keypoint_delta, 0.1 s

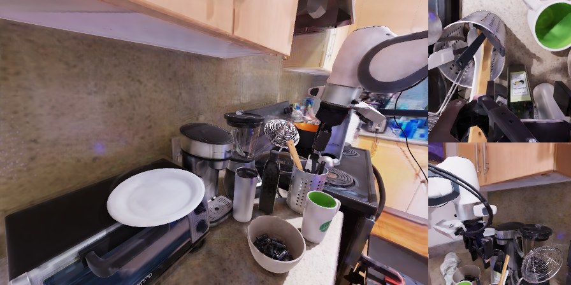R 333 219 519, -8 99 13, -52 7 -85, 67. Camera 486, 1 34 94, 100 -2 0

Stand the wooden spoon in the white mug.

R532497522435501483467484493
